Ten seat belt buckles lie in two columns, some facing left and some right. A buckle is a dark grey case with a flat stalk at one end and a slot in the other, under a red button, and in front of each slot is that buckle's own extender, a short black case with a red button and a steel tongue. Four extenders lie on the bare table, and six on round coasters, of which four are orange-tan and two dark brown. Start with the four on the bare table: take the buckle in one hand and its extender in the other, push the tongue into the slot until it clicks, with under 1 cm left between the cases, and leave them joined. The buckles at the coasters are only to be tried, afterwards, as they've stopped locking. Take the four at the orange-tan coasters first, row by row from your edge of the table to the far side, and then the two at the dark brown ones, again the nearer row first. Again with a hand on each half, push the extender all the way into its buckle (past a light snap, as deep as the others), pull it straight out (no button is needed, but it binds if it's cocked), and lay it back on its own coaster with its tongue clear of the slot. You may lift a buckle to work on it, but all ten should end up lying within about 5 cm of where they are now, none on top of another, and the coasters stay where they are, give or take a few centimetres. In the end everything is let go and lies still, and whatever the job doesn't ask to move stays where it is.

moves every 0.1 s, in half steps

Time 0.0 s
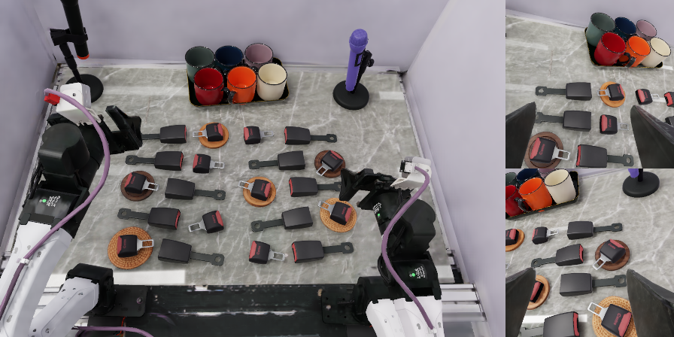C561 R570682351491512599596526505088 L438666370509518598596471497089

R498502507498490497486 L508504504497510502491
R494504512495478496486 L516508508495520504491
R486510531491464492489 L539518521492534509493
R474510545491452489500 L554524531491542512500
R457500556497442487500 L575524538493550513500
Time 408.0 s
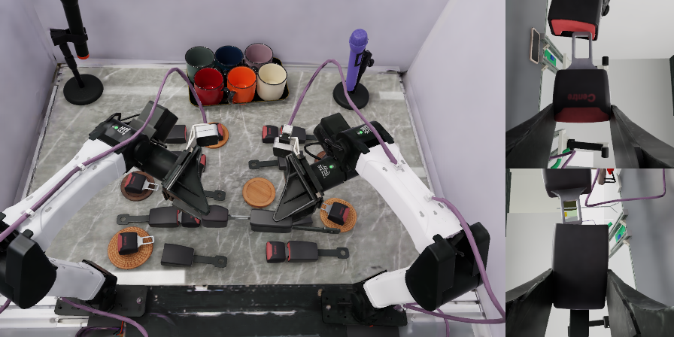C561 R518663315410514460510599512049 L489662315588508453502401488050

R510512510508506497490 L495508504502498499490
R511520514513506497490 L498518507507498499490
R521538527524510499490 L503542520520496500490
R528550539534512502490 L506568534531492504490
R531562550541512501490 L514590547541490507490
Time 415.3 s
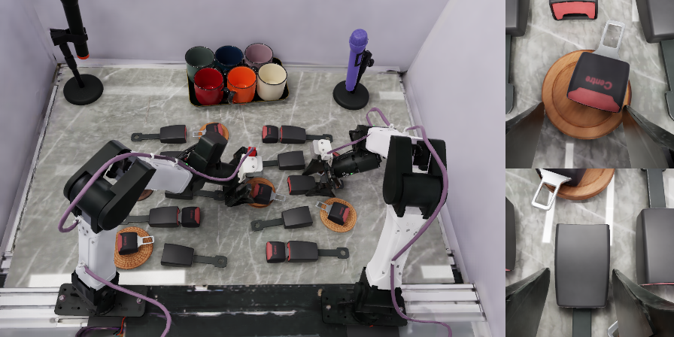C561 R548733370412547492491500600061 L514735364587549506506500400074

R500420497 L494416495
R502406499 L498390497
R490422500498502501500 L492394506505500494500
R478444502494502502500 L480416510
R455466514490504503500 L453452521
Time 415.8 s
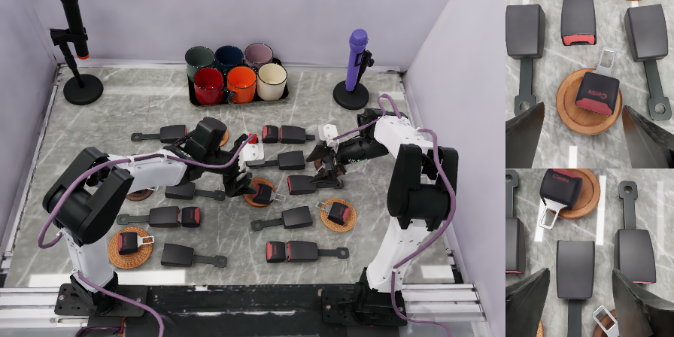C561 R548718372413548494491495599061 L514720365588547506505502400074

R435476530490504503500 L431470538
R434480533491504505500 L431474541
R430482547495506506513 L432470543
R430484554496510508513 L434470536
R424486562496510508509 L431470538502506499500
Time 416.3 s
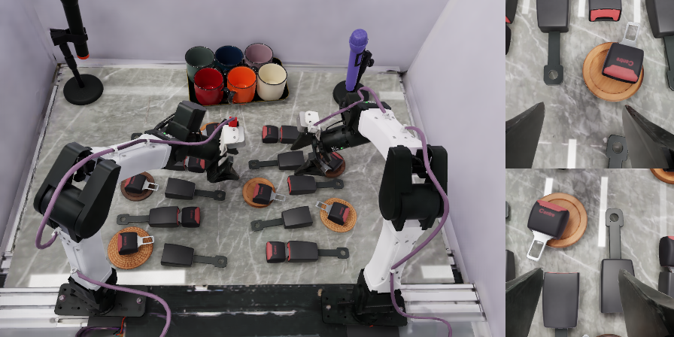C561 R536713377413549494491497600074 L501717375587548507508501400074

R416490565496508508500 L423474544
R413494567495508509500 L422482543
R417502566493508508500 L424494536496506501500
R417506566493508508500 L424506533491506502500
R416506568495508506500 L425508530490506500500
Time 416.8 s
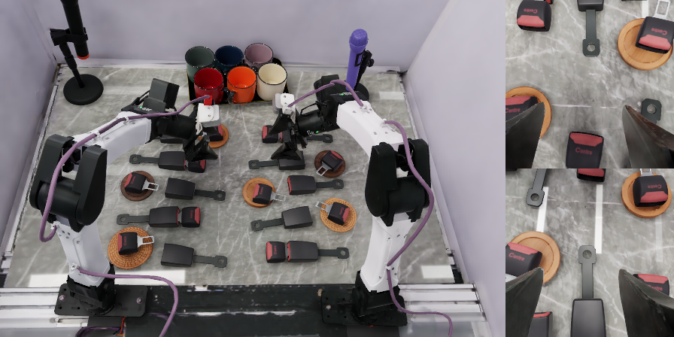C561 R521710387412547495494498600074 L487713387587548509508504400074

R417508566495508506500 L426506529492506499500
R417512566496508505500 L425506530492504499500
R419516568497508502500 L425506530493504498500
R421518568497508502500 L428506528493504498500
R420520570498508501500 L425508527493506498500
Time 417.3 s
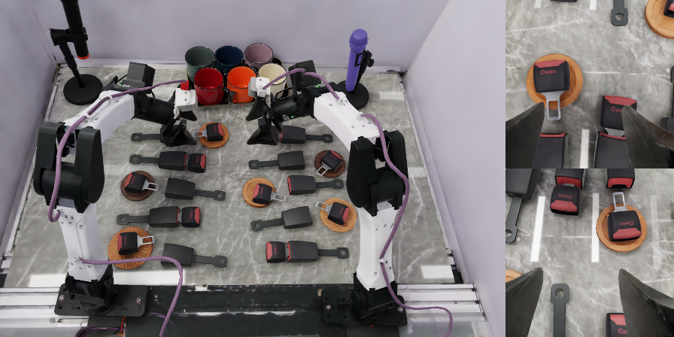C561 R506708397410544496495498600074 L473714397587549509508504400074

R419522568498508501500 L425508527490506497500
R420524567498508501500 L428508528490506497500
R426534562498508501500 L433516519489504496500
R436542555497508500500 L443520508489504496500
R447546549497508500500 L454522500488504494500
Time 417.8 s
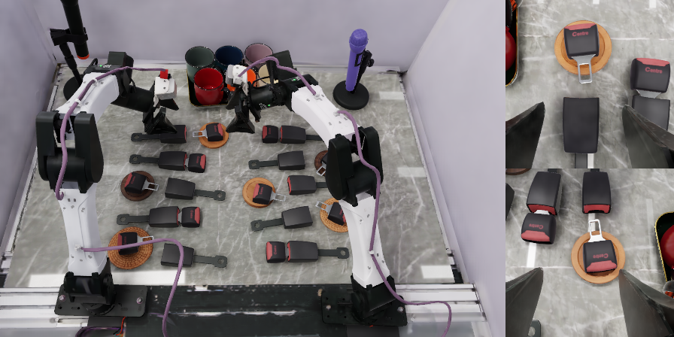C561 R493710406410543498497498600074 L460717407586550508507505400074

R455544543498508501500 L463516501491502495500
R464536535498508501500 L473510498491502495500
R472536529501506502500 L479508493491500495500
R474534528 L487508493492500493500
R477538526 L487510490492500493500
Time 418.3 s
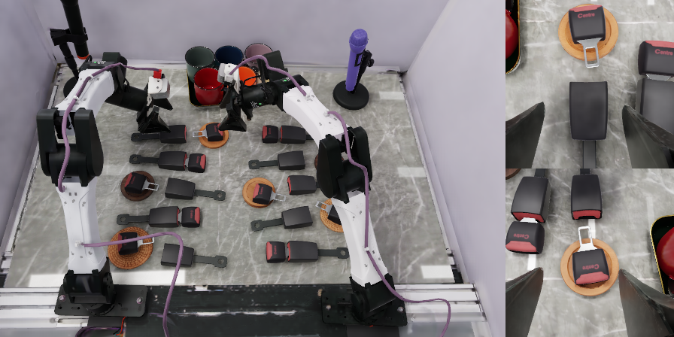C561 R489713409410543499499500600074 L456720409586551507505504400074

R478540524 L487512493492500493500
R477542523 L486512495492498493500
R477540523 L486510495492498493500
R477536523 L488508494492498493500
R482532519 L489502493492498493500
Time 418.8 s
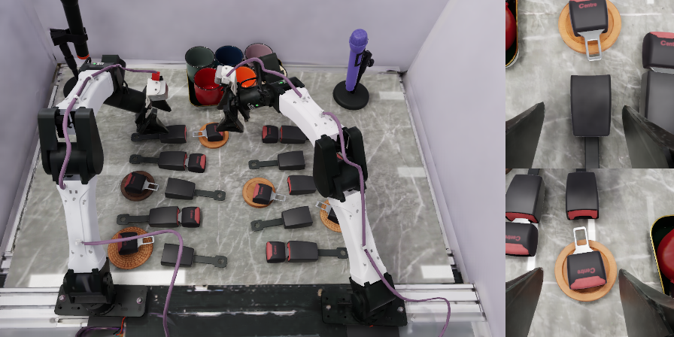C561 R487716411410544499499500600074 L454722410586551506505504400074

R483528518 L493500491492498493500
R487524515 L494498489492498493500
R487524515 L494496489492498493500
R487524515 L494496489492498493500
R487524515 L494496489492498493500
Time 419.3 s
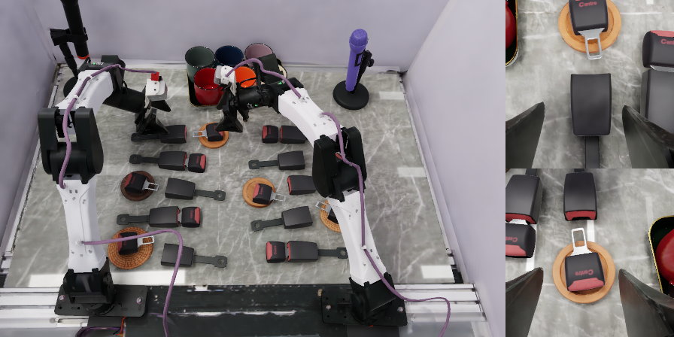C561 R486717411410543500500500600074 L454722410586550506505504400074

R490522513 L495498491492498493500
R492516509 L498498494494498495500
R496502508 L502500496
R499494506
R500494503
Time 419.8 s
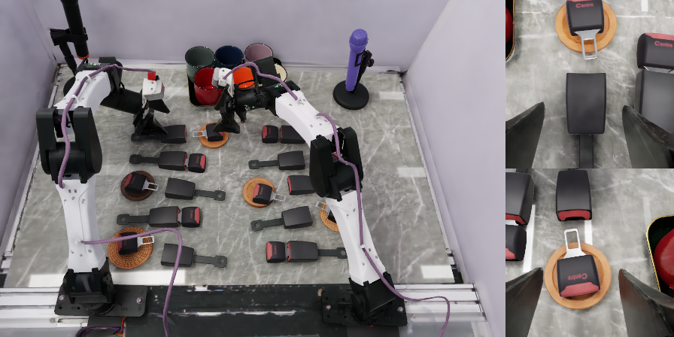C561 R485720413410543501501499600074 L453722409588548505506500400074

hold
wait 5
R504522495497502500500 L499518498
R505544491494502499500 L496536495500498503500
R505558491 L496552495
R505560491 L497566492
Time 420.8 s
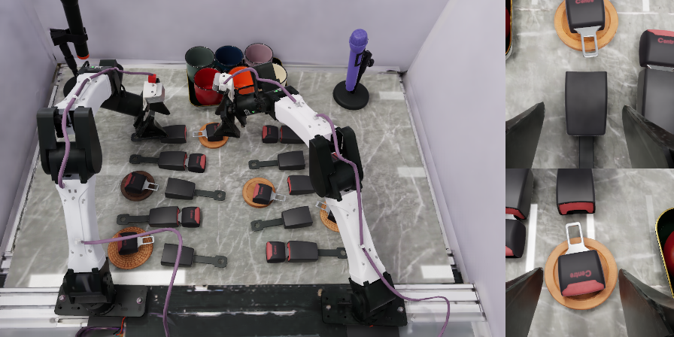C561 R485724412410543501501501600074 L453725409588548506506501400074

R502552499 L496562495
R502556499 L496562498
R502554499 L496558495
R503552498 L495552494
R503540498 L495540494
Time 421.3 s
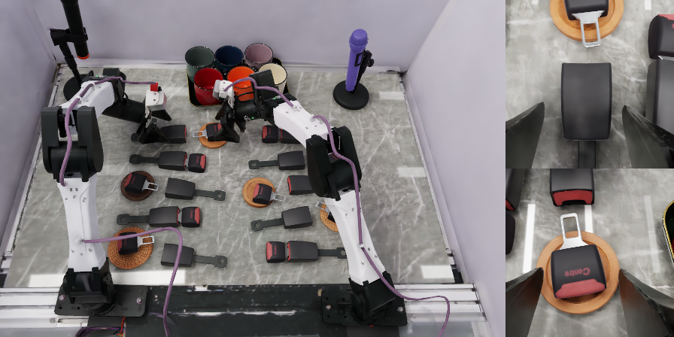C561 R485731412410543501501499600074 L454732409588548506506502400074

R504530495 L495532494
R505524494 L497526492495498504500
R505522494 L495526491494498502500
R505520494 L496524488492498503500
R505520494 L496524488492500503500
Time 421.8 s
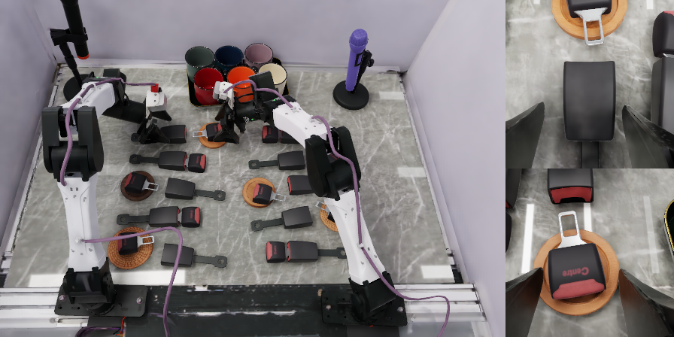C561 R485732412410543502501499600074 L454733410588548507506503400074

R505518494 L496524488492500503500
R504514495 L496522488492500503500
R502508499499500498460 L496518488495500504500
R501504502500500500460 L495512491
R501502502500500500460 L495508491
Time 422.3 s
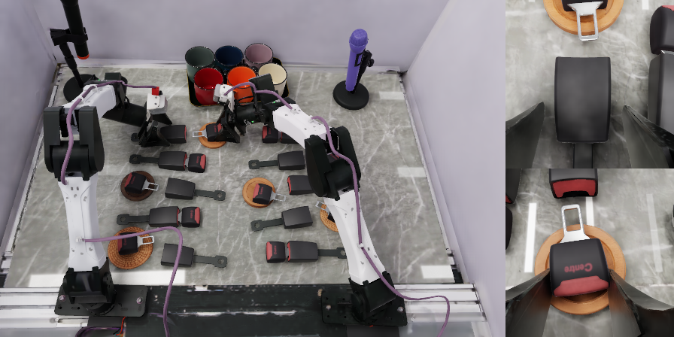C561 R485734412410543501501500600052 L454736408588548505506500400074

R501502502500500500460 L496502498
R500502500500500500460
R500502500500500500460
R498476507504500502490
R494452512508500504490 L498496501
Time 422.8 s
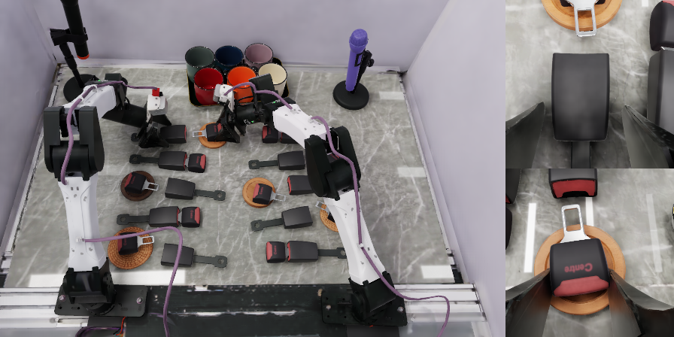C561 R485734412410543501501500600052 L453737408587549505506499400074

R496450511508508504490 L498496501
R496446508508516504490 L498494501
R498448507509524505490 L498494501
R499446506508530504490 L498494501
R496456505507532502490 L498494501
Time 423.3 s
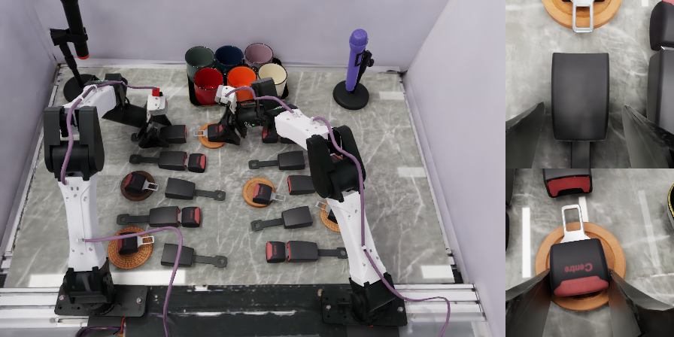C561 R486734411410543510511500599052 L453737408587549505506499400074

R495466504504534502490 L498496501
R496480501503526500490 L501496502
R499492498500518500490 L501496502
R497498500499510498490 L501496502
R499502498499506498490 L501496502
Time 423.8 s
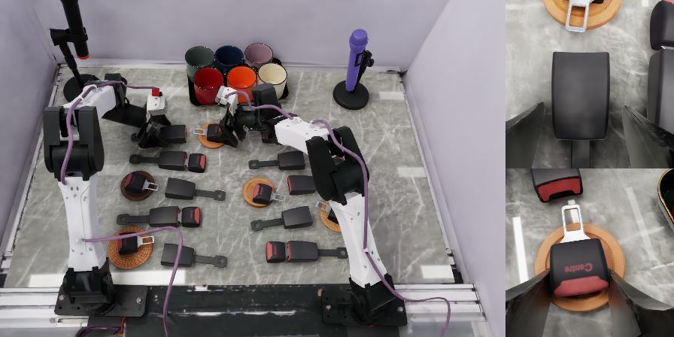C561 R486734411411542519522501598052 L453737408587549505506499400074

R499502496 L501496502
R499500496 L501496502
R501502494 L501496502
R501502494 L501496502
R501502494499504496523 L501496502
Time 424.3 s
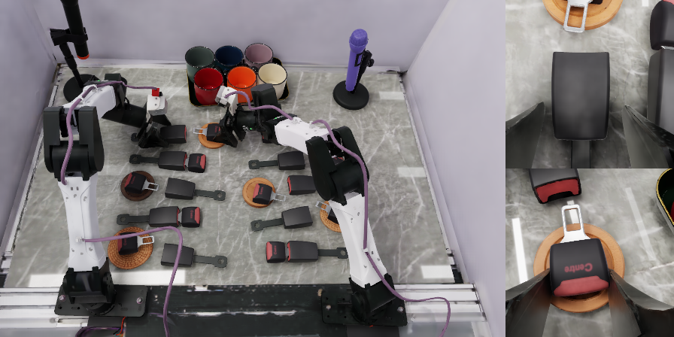C561 R486734411411541520522501597052 L453737408587549505506499400074

R501502494499504496523 L501496502
R501502494499502496522 L501496502
R498490497 L501496502
R500492497
R500492497
R500492497
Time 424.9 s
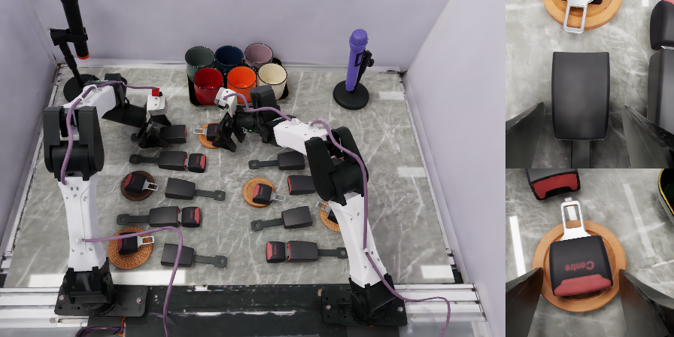C561 R486735411412543522524500597074 L453737408587549505506500400074

R501468502503490500500
R501450504507482502500
R499436508508478504500
R500436510511470507500
R500444510513462510500
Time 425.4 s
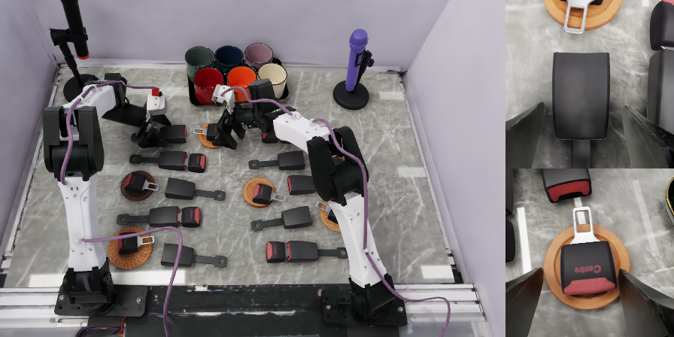C561 R485730410412546514516501599074 L453736408587549505506500400074

R505472506509470508500
R511506501502478506500
R512538493494486502500
R506540495492490503500
R502530503496492505500
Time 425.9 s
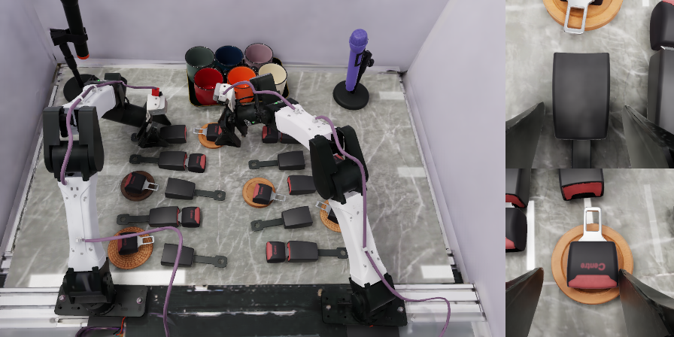C561 R487730408412547505507502600074 L453736408587549505506500400074

R500520510503494508500
R498516514505494509500
R499516516507494509500
R498518514507494509500
R498518514505496509500
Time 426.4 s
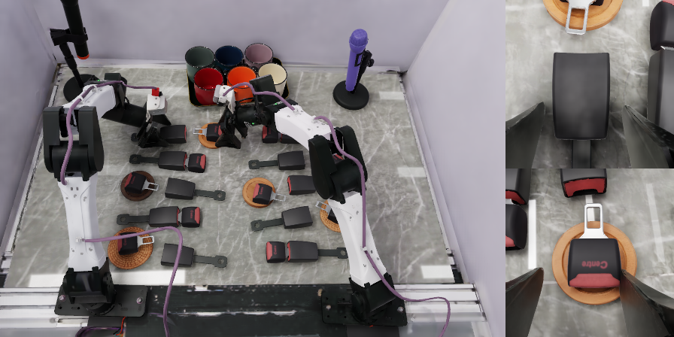C561 R487731408412547504506502600074 L453736408587549505506500400074

R500518513505496509500
R500518513505496509500
R500518513503496508500
R500516513503496508500
R501512512503496508500
